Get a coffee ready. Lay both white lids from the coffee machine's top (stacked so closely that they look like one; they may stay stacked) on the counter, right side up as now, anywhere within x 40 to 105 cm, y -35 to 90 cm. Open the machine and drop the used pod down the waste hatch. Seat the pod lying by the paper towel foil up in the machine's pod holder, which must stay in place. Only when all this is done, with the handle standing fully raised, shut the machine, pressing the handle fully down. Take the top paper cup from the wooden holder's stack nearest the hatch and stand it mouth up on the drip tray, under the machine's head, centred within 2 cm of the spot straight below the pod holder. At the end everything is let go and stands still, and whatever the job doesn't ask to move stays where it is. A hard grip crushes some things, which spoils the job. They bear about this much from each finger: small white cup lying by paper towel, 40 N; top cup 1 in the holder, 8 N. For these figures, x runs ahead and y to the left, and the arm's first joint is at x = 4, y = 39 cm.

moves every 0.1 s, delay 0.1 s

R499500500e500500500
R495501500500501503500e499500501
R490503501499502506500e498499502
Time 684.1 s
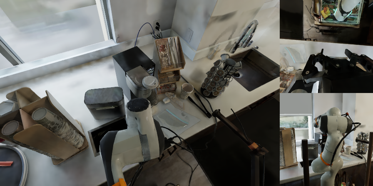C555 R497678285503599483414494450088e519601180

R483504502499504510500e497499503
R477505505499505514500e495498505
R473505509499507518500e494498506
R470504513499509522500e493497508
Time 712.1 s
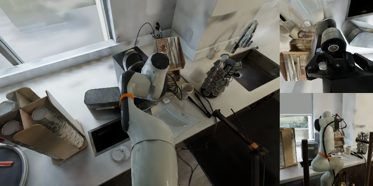C555 R502664382486588546404499473062e504606233

R495505512503500500500
R495506512503500500500
R494507513503500500500
R494505512503500500500
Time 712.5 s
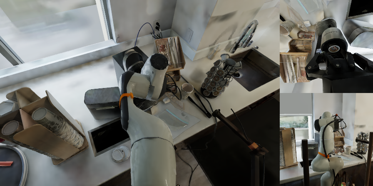C555 R501667383487588545404499473062e504607234

R494503511503500500500
R495500510504500500500
R495499509504500500500
R495498508504500500500
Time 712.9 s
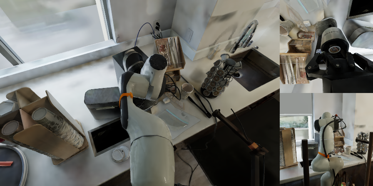C555 R501667384487588546404500473062e503607235

R495499507503500500500
R495500505
R497501504
R499500502
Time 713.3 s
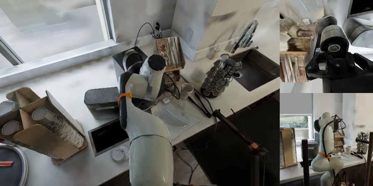C555 R500667385487587548404501473062e503607235

hold
hold
hold
R500500499500500501476
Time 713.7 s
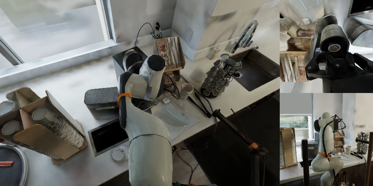C555 R500667386487587548404500473062e503607236

R500500499500500501476
R500500499500500500479
R500500499500499500489
R500500499500499500489
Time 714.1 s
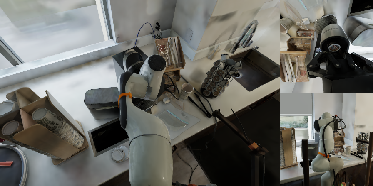C555 R500667386487587548404500474049e503607236

R500500499500499500489
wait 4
R500489499
R500479499
R501468499
R501461497
R497461490
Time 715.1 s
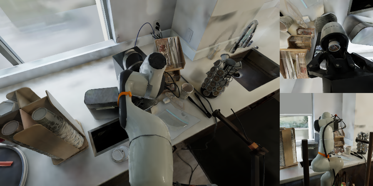C555 R500659387486586550404500473049e503607235

R493463485
R480476468497501499490
R469486454497502499490
R459496441497502499490
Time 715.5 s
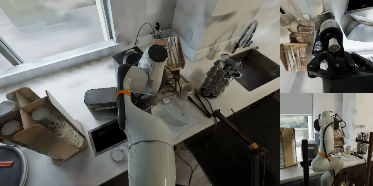C555 R493651381485586550404500471049e503604229

R455502431497502499490
R456512428497502499490
R458520429498502499490
R463534434497503499490
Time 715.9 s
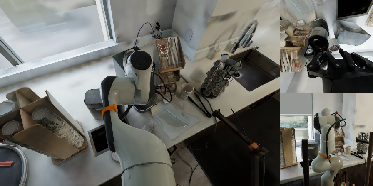C555 R479654364485588546404499471049e504601217

R467545440497503499490
R473556449496503498490
R478562456496503497490
R481565462496503497490
